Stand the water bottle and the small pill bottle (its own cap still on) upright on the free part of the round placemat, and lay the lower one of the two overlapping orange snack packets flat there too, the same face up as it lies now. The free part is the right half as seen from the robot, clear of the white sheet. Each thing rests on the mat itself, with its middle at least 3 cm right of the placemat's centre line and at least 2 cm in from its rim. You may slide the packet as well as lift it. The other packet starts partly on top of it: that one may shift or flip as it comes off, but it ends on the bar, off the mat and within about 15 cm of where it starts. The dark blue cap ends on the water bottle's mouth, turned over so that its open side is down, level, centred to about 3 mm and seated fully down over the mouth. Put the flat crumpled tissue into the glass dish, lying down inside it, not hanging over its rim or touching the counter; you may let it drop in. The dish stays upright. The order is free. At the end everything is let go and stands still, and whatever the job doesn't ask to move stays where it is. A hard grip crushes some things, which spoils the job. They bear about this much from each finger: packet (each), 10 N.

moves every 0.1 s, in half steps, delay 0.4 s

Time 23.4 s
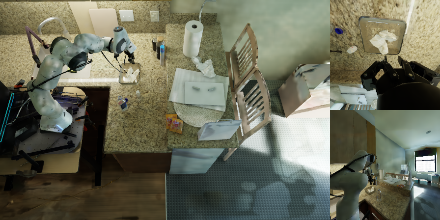C564 R440877543517598500494501600045e370755458

R503504505
R503504505
R503502505
R503502505
R503500505
R503500505
R503500505
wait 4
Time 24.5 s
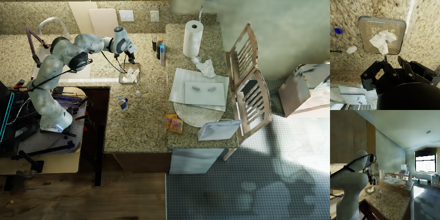C564 R440878543517598500495501600045e370755458

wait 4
R501518498499502502491
R500536500500504503490
R502564504500506503476
R502586507500508503483
R505578507500508503486
R508584509500510503481
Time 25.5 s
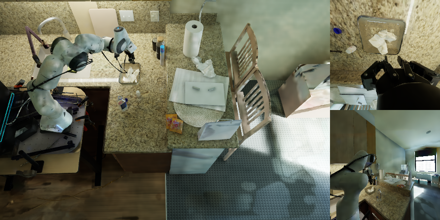C564 R440878544517599501494500600039e370756459

R510586510499510502485
R511566509500510500488
R511566509500508500495
R509564508501506498500
R511562506
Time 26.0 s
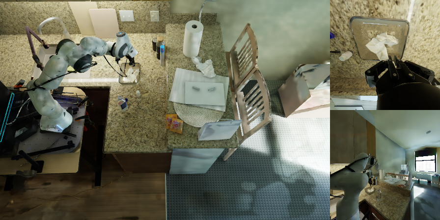C564 R439892544514599500497500600010e374763462

R510564503
R509556502
R510548503
R503532500
R497518497498502496500
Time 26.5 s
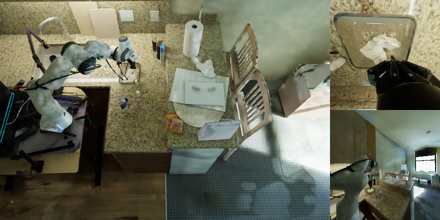C564 R439904545512599501500499600000e376772465

R487510494
R478510489
R470510486
R463510482
R456508475
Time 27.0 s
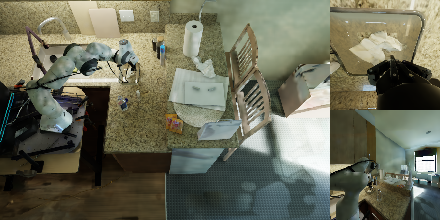C564 R439911546512599501500499600000e377777467

R452508471
R457508467
R464508468496502499500
R478496469494504501500
R492486472493504499500
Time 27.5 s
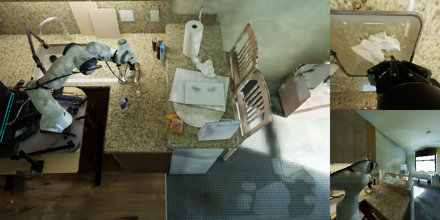C564 R437911548513599502500498600000e376776468

R494458472493502499500
R494432472493502499500
R496392463493502499500
R494360457494502501500
R495346439495502503500
